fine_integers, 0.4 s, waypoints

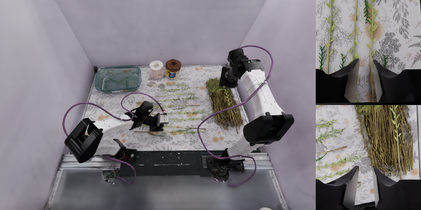R 380 -268 229, 50 -8 -86, -14 -99 1, 25. L 173 63 52, 5 -81 -59, -100 -4 -2, 25. Camera -145 41 850, 51 7 -86, 9 -100 -3
38029,-26848,22881,29792,-2121,8115,2532,17345,6252,5210,16923,-16348,8839,2531

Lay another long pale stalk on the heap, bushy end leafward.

38028,-26849,22880,29792,-2121,8114,2558,16599,6253,4989,16634,-16161,8659,2588
